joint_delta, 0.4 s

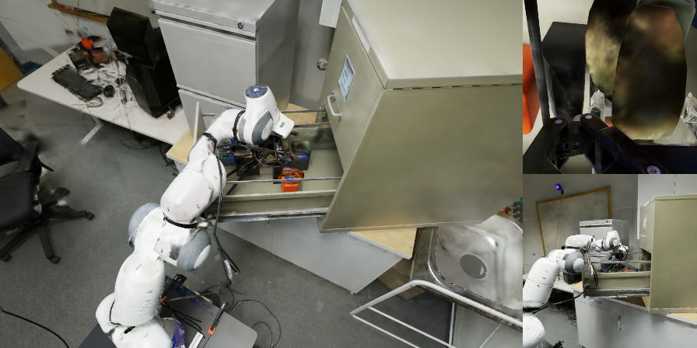R joints -8 30 8 -66 -15 111 54, 772 -66 252, 26 -17 -95, 77 63 10, 70. Camera 108 -355 1104, 50 28 -82, 50 -87 0

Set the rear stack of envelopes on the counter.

R503499498499496496506460
